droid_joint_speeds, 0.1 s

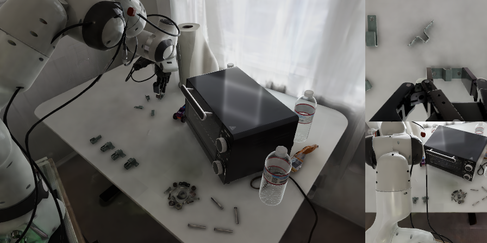R joints 15 53 21 -85 -6 135 85, 571 407 23, -15 19 -97, 79 61 0, 46. Camera 190 -541 647, 35 70 -62, 86 -51 -9

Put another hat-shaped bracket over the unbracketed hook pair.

[0.00, 0.01, 0.00, 0.01, 0.00, 0.00, 0.00, 0.47]
